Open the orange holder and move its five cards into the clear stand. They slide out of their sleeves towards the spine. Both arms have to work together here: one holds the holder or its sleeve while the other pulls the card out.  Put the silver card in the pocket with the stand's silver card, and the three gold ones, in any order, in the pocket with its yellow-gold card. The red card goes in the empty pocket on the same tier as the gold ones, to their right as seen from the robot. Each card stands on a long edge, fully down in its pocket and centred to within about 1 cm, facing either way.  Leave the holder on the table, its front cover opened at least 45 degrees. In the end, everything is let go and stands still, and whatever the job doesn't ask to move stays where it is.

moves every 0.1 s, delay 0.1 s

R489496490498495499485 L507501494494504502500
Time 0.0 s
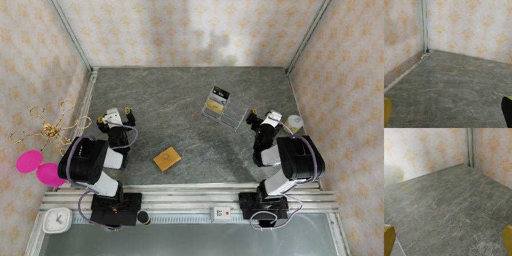C560 R591715390529517594593516468093 L420708384465507593593494535093

R478493480496489497485 L514501488488508504500
R480492480497490497492 L513500488488508504500
R473492479495487496500 L519504486484511505500
R469500477491485495500 L522519485477512507500
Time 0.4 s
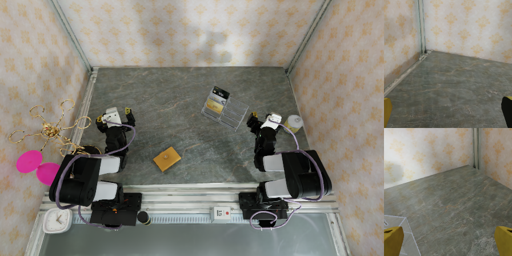C560 R587711385524516596595516474079 L422704381468510594595496532093

R474504479491487495500 L520519488479511507500
R473505477490486494500 L521512488480512507500
R471513474487485493500 L522511487478513507500
R475513478489487494500 L519505489483511506500
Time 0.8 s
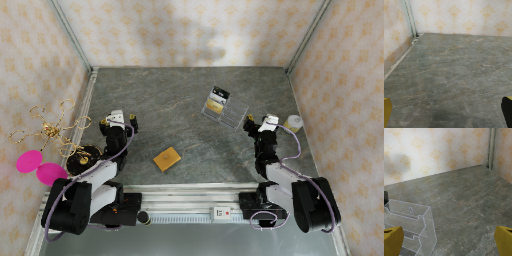C560 R578707378510519598598512488079 L428709376478529593598507521093

R474511475489486493500 L520503486483511506500
R472515473487486492500 L521507483480512507500
R476514478488488493500 L518504486484510506500
R475505477491487493500 L518500485484511506500
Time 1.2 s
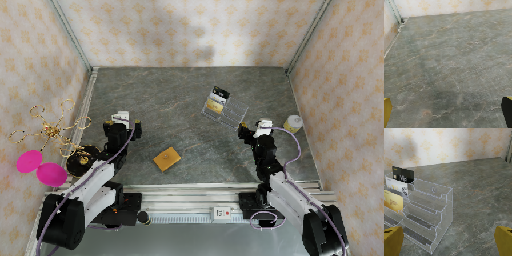C560 R570707371498524597600509500079 L433711373485542590599513510093

R474504476491486493500 L520502482482512506500
R477499481493488494500 L517499485486510505500
R476490481496488495500 L519497483486511505500
R474489479495488495500 L519500480485512506500
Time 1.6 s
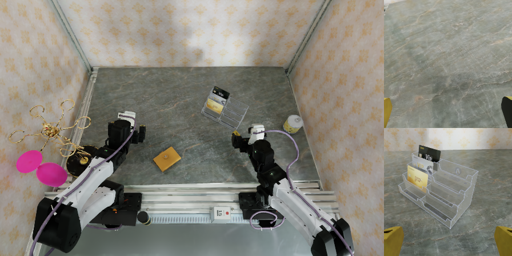C560 R562710364484533593599504515079 L439713368492557582598518496093

R468491475495485494500 L523499478483514506500
R470491475495486494500 L524499477482515506500
R474491477496488494500 L523503476480514507500
R474490479496488495500 L522506474479514508500
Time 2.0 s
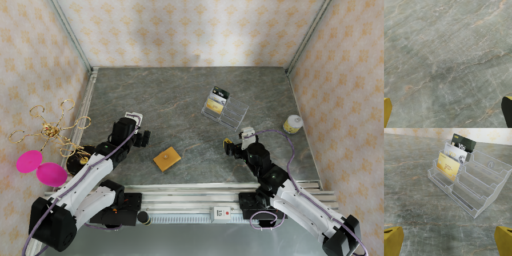C560 R551710356469540587594500533079 L445712364500567574596521482093

R475492480496489496500 L521508474479514508500
R475494482495489496500 L520508473480514508500
R474495482495489497500 L519507473480514507500
R472495483496489498500 L520507474481514507500
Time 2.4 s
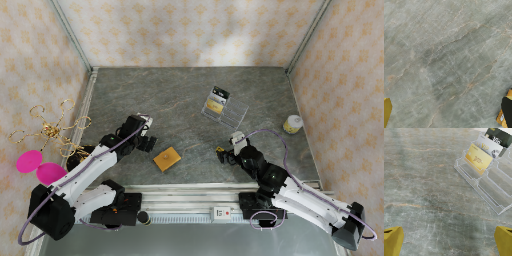C560 R541711348458547577587496550079 L453715357503581559591522465093

R471496483496489498500 L519509475480514507500
R470496484496488499500 L519510474480514507500
R470497486496488500500 L519510474480514507500
R468497486496488501500 L519510474480514506500
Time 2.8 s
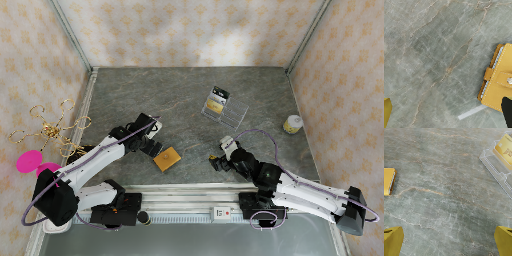C560 R533715342451555567578494562079 L460719351505591542584519449093

R464497485496486502500 L518511474480513506500
R461494486496485504500 L517512474480513506500
R468486492499490506500 L511507480485510505500
R469485493499490507500 L510506481486509504500
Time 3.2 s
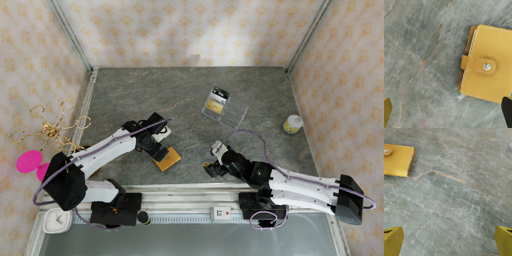C560 R526722337448565556570494572079 L466724346504597525576513437093

R469485494500490507500 L508505482487508504500
R469487495500489506500 L509505482487508504500
R473485496501491506500 L506503485489507504500
R475483497502492506500 L504502486490506503500
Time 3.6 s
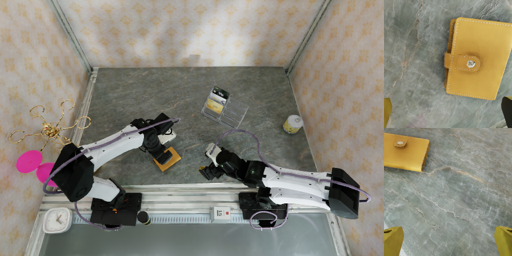C560 R522725334445568549564497577079 L469727343502599515572509431093

R475482498502492507500 L504501487491506503500
R476484498502493506500 L504501486491506503500
R477485498502493506500 L504501486491505503500
R478485499502493506500 L503501487491505503500
